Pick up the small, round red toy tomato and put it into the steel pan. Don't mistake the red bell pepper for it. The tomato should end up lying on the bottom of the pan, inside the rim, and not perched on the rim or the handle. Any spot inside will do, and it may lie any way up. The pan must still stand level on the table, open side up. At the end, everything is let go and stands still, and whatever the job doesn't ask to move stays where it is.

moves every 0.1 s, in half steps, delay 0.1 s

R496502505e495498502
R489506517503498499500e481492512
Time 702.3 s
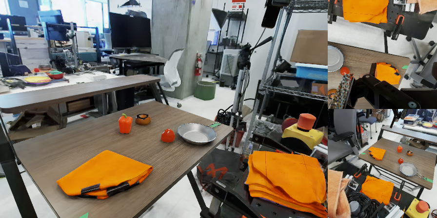C521 R544494335480596479466474410088e643396272

R476512536505496498500e456482527
R461522562510492497500e428474546
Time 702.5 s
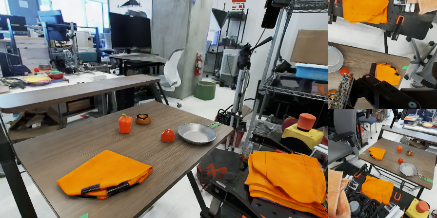C521 R544494336481596480465474410088e642395273

R443536588513488494500e395468567
R429554610514484490500e363466587
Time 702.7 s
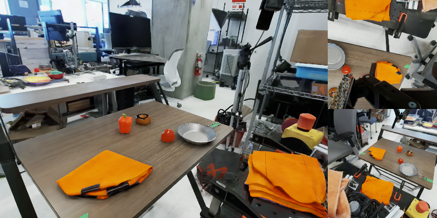C521 R541496340480596482467476409088e638394276

R417574625517480489500e335472604
R408596637518476485500e315486619
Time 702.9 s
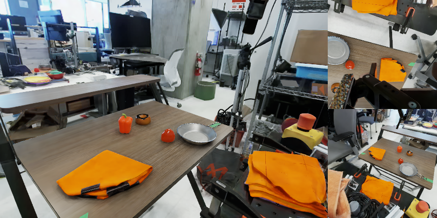C521 R537499347482597484469479407088e630391281

R404618644518472485500e302504627
R402638643519470483500e295526633
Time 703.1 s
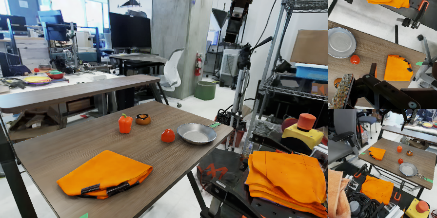C521 R531506355485598488474484405088e618391289

R403656640516468485500e297550633
R407670630516466485500e306572632
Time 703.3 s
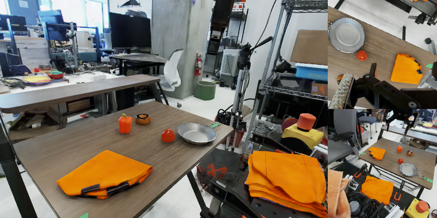C521 R525516364490599491479489403088e605392297

R414678620515466486500e319590624
R423680608515466488500e337604611
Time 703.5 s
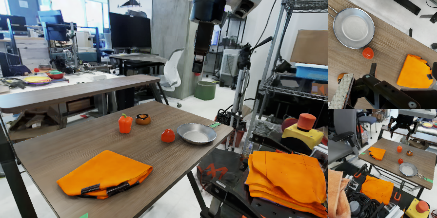C521 R519529372494600493486493401088e592397306

R431676592512466490500e357610597
R441662576512468491500e379610584
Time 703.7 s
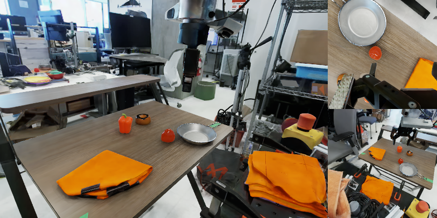C521 R516542377497600495493495400088e582404313

R451640561509472493500e404602567
R459610549508478496500e429584551
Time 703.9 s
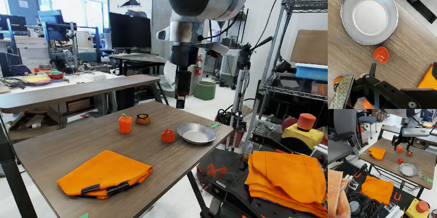C521 R513554381500600497500497400088e574411318

R468572537507484498500e452560534
R475536529506488500500e474536518
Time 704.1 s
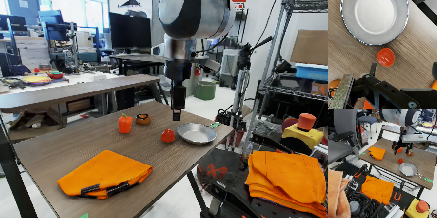C521 R511562383501600498503498400088e569417321

R481510523506492502500
R485496518504492501500
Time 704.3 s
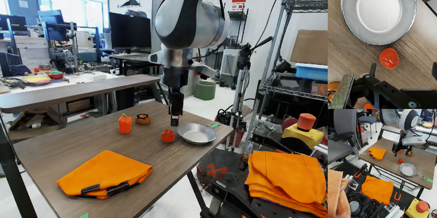C521 R510564384501600498504498400088e568419322

R486492514504494501500
R490492511504494501500
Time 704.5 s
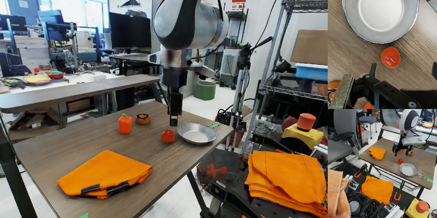C521 R510564384501600498505498400088e568419323

R492494510
R495496507
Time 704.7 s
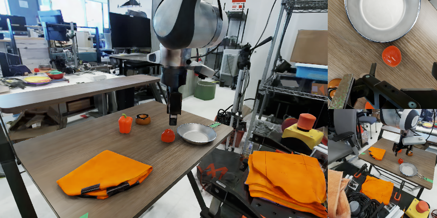C521 R509563385501600499506499400088e568419323

R496498505
hold
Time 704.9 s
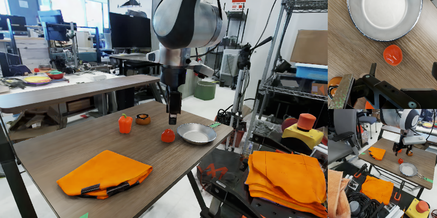C521 R509563385501600500507499400088e568419323

hold
hold
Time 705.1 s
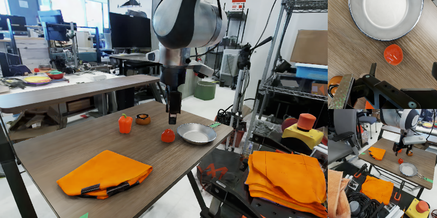C521 R509563386501600500507500400088e568419323

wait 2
R502526505
R502546511
R502546511
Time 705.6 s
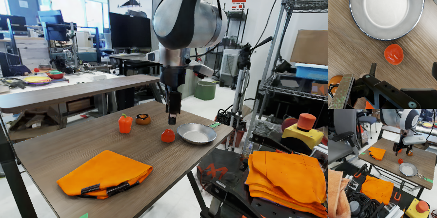C521 R509565386500600500508500400088e567420323

R499554510
R495550507
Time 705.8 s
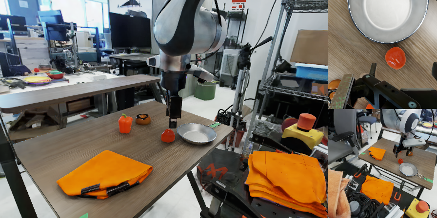C521 R510569387501600500508500400088e566422325

R494546506
R494540504
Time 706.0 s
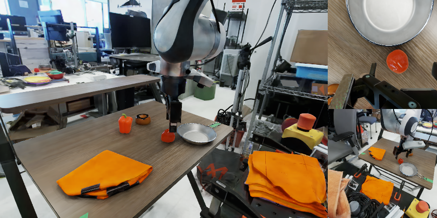C521 R510572387501600500508500400088e565425326

R494530504
R494524504
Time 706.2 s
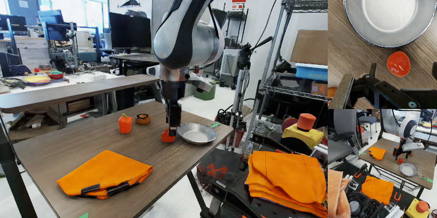C521 R510575387501600500508500400088e564426327

R494520504
R495520502
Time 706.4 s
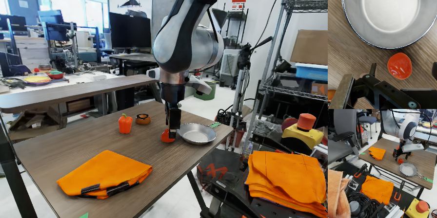C521 R510576387501600500508500400088e563428327

R495520502
R496522501
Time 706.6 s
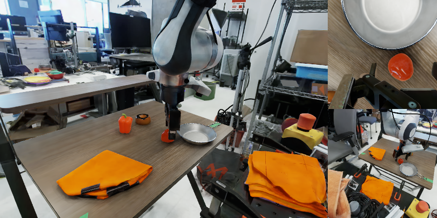C521 R510578387501600500508500400088e563429328

R496518501
R496512501
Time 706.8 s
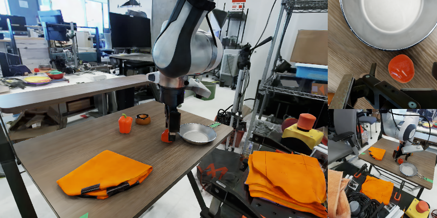C521 R510579387501600500508500400088e563429328

R495506502
R495502502
